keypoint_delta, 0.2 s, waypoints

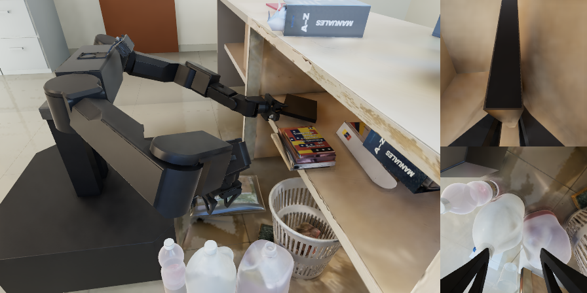R -6 606 568, -11 99 -8, 80 14 58, 60. L 278 530 1072, 95 15 26, -15 99 -4, 17. Camera 573, 0 56 83, 100 0 0

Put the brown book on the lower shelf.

R500500500496500497503501503 L506500509503479503497513501
